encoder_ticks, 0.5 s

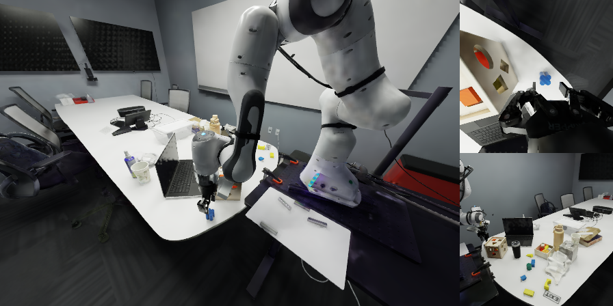R joints 47 37 1 -134 -9 170 33, 311 374 85, 0 0 -100, -39 92 0, 64. Camera 1 611 610, 55 -64 -54, -75 -66 3
2581,2468,2062,524,1940,3982,2422,64

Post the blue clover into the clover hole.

2586,2530,2054,556,1935,4013,2421,64
